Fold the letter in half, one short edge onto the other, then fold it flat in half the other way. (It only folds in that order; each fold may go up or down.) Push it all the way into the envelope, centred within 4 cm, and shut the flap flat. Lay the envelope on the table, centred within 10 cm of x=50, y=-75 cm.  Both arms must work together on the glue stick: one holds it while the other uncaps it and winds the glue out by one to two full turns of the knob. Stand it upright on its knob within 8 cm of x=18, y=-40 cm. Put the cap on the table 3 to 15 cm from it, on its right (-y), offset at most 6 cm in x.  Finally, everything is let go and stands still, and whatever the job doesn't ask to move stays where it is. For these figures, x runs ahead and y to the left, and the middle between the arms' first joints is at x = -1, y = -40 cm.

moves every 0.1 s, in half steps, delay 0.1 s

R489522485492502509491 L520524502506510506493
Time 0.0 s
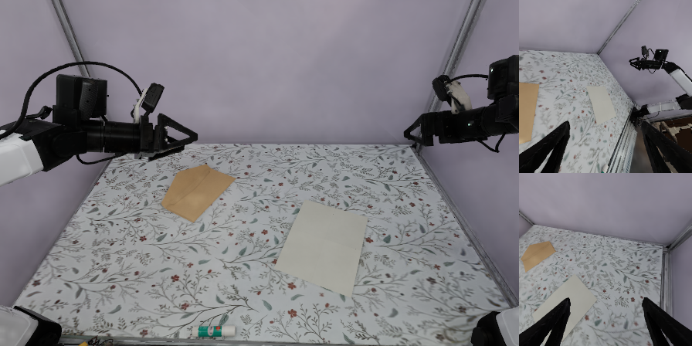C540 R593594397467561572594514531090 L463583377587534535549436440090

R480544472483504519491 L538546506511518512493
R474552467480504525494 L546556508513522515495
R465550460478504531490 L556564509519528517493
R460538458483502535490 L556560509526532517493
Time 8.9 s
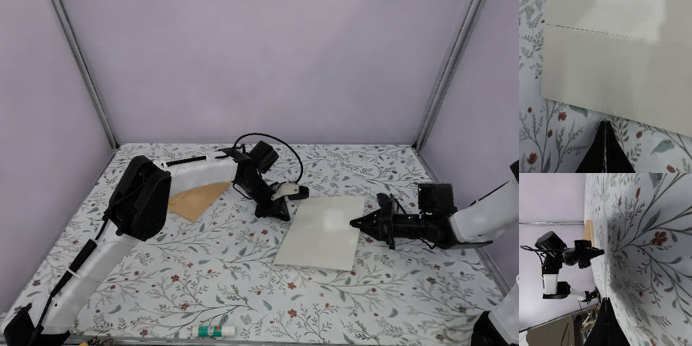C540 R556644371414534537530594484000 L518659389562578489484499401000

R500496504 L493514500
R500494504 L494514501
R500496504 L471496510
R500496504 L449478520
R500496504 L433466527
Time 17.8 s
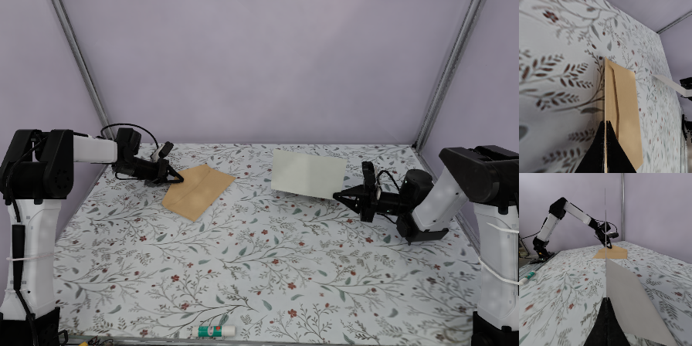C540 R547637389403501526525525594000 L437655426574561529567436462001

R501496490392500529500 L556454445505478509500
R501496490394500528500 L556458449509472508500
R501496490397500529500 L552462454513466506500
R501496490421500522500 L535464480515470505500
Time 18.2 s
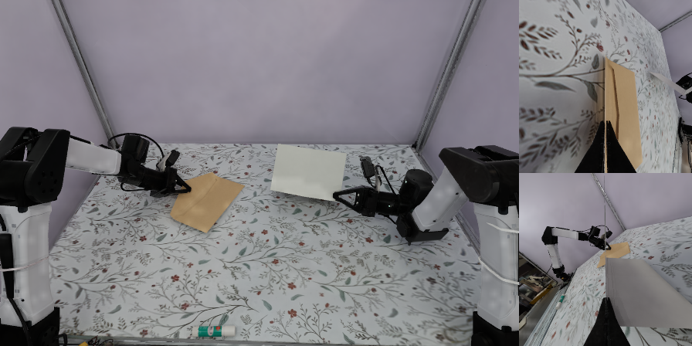C540 R547636389403501526520568571000 L446654412571563531571436470001

R501496490421500522500 L535464485515468505500
R501498490418500522500 L535466485516464504500
R501498490410500524500 L542468464515462505500
R501498490426500519500 L534464476515468505500
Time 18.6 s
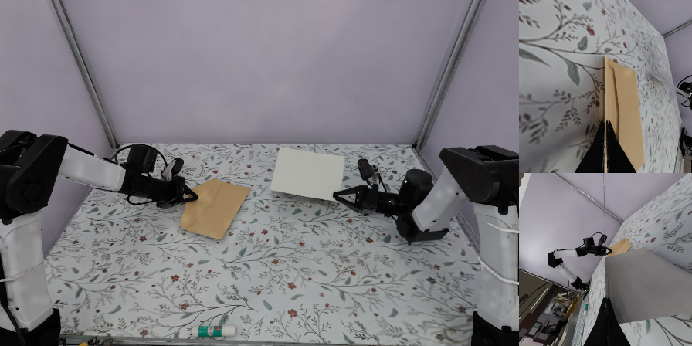C540 R547636389403501526512590542000 L452654403566564540575438478001

R501498490422500521500 L538464478514466504500
R500498488416498523500 L534466478515462503500
R501502486402498526500 L536468466515458503500
R501508486411496521500 L530466476514464504500
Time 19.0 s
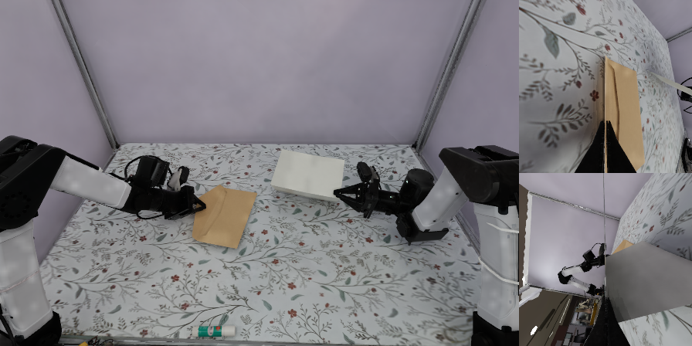C540 R548634390404498528504598518000 L460653394560565546578439485001

R500514484428496516500 L523480492513468502500
R499520482445496509500 L510494506514470501500
R501524481455496505500 L497496515514474501500
R500526479461494504500 L496492516513480502500
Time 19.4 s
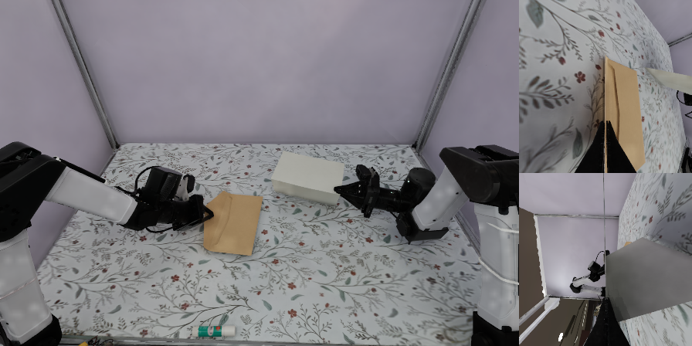C540 R548632390404497529498600503000 L464654389556565552579439491001

R500526479463494503500 L497488518511484503500
R500528479463494503500 L495488519511488503500
R500528479464494502500 L497488515511490503527
R500528479464494502500 L499490514509492504527
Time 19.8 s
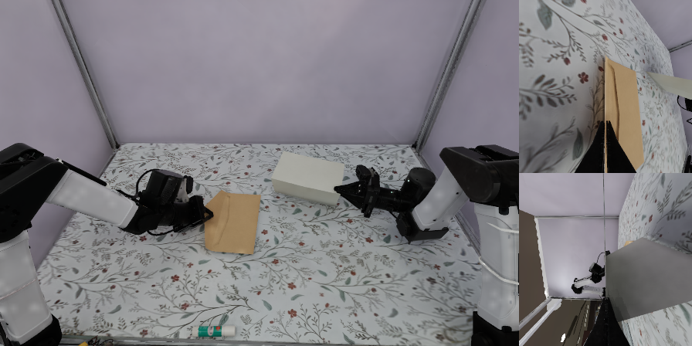C540 R548632391404497529497600502000 L464654390554564554579439493006

R500528479466494501500 L499490514509492504521
R500528479466494501500 L499488514509492504500
R500528479466494501500 L499490514509492504500
R500528479466494501500 L499490514509492504500
R500526479466494501500 L499488514509492504500
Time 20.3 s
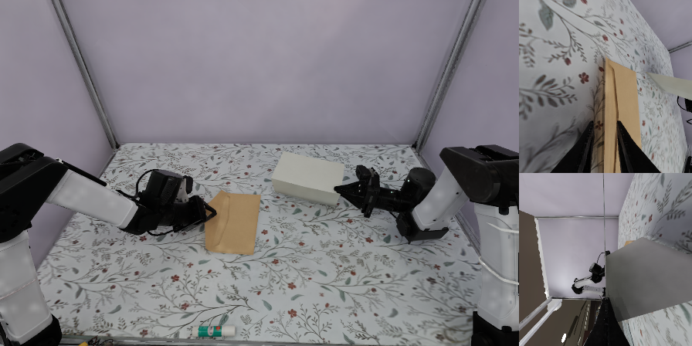C540 R548632391404497529497600501000 L464654390554564554579439493027

R500526479469494502500 L499488514509492504500
R500528479470494501500 L488464500509494504500
R500528479470494501500 L477440488509494504500
R500528479470494501500 L470428480509494504500
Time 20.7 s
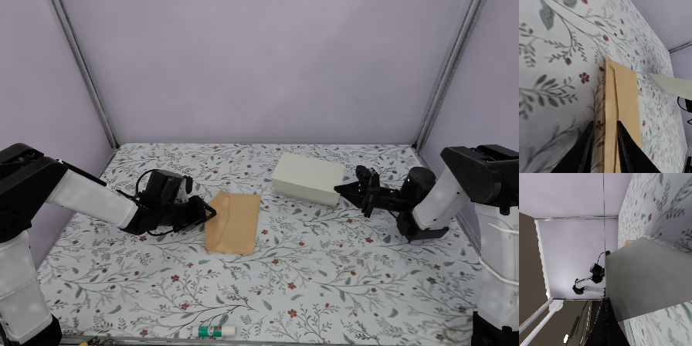C540 R548632391404497529497600499000 L463653389554565554579439494027

R500528479473494502500 L485410481503494494500
R500528479473494502500 L500414484494496485500
R500528479473494502500 L523444492478496478500
R500528479472494500500 L542460501469498470500
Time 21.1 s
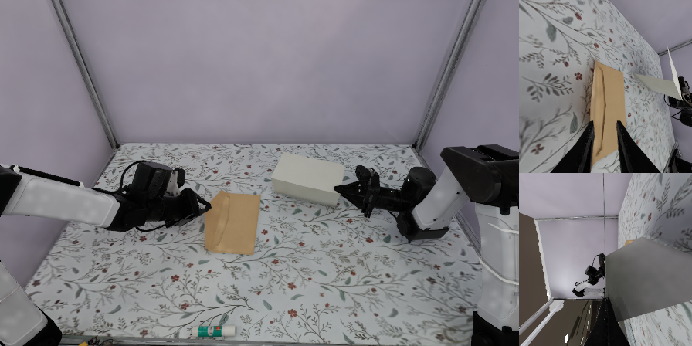C540 R548632391404497529497600499000 L462643384558563553576435495027

R500528479472494500500 L558460517469498462500
R500528479472494500500 L567464524467498459500
R500528479475494501500 L568474521464498458506
R500528479475494501500 L569470525465498455506
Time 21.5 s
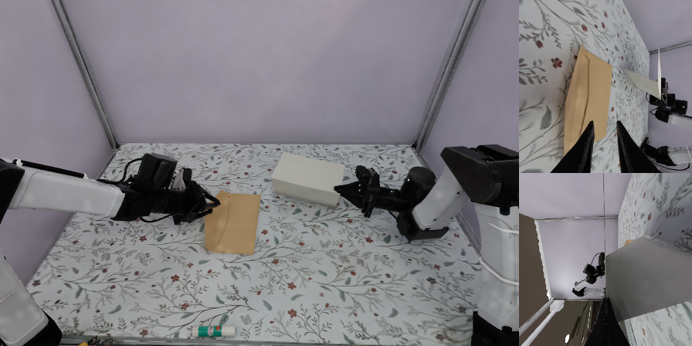C540 R548632391404498529497600498000 L471641385569560541563423508029

R500528479475494501500 L573460527467498454505
R500528479473494502500 L577452530470498452500
R500528479475494501500 L580446530472498451500
R500528479475494501500 L581446529474500450500
